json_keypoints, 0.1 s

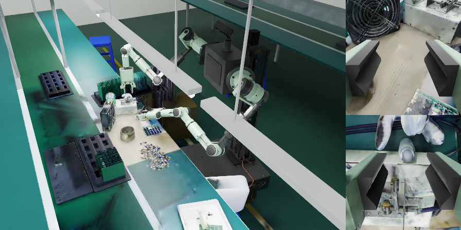R 492 -473 120, 0 0 -100, -99 12 0, 37. L 492 -108 144, 48 -77 -42, -85 -53 0, 44. Camera 867 1535 1282, -28 -78 -56, -94 34 0
{"right": {"points": [491.6, -473.4, 239.7, 520.2, -476.6, 119.7, 463.5, -469.7, 119.6]}, "left": {"points": [433.9, -15.8, 194.0, 464.7, -125.2, 143.8, 518.8, -91.1, 143.6]}}

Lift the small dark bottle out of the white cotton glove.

{"right": {"points": [491.7, -474.2, 227.6, 520.3, -477.7, 107.5, 461.8, -470.1, 107.8]}, "left": {"points": [432.3, -17.3, 192.2, 462.4, -127.0, 141.7, 518.2, -91.8, 141.6]}}
